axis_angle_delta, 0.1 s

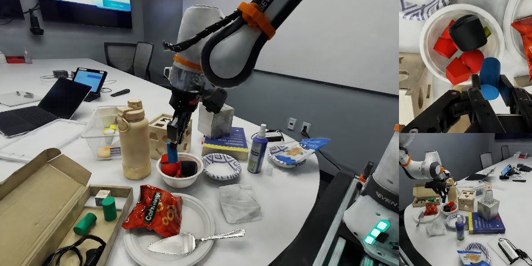R 481 239 161, 15 8 -99, -51 86 -1, 29. Camera 75 565 446, 63 -65 -43, -70 -71 6

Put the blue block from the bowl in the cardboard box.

position: -3.1 3.0 0.0; rotation: 0.01 -0.34 -0.94 9.9; gripper: 0.0
